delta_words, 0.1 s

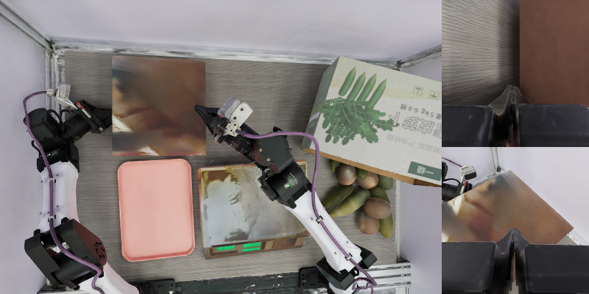R 53 607 79, -77 17 61, 62 2 78, 0. L -171 840 96, 65 35 67, 46 -89 1, 0. Camera 852, 17 99 -1, 99 -17 0

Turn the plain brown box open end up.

R right 2 up 7 tipaway 1 open 1 L left 23 up 12 away 3 tipaway 5 ccw 7 tipleft 5
